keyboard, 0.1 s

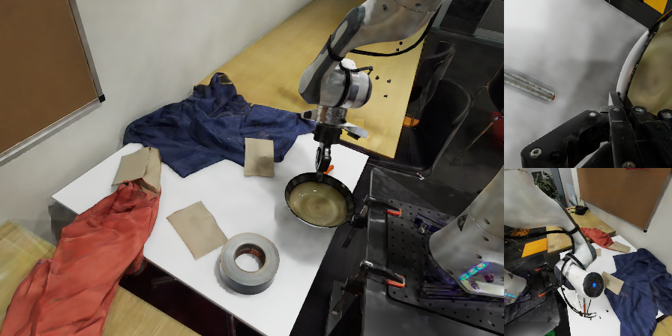R 264 654 655, -5 87 -49, -12 -49 -86, 4. Camera 731, 6 69 72, 100 -9 0

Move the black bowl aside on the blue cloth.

> f4 x4
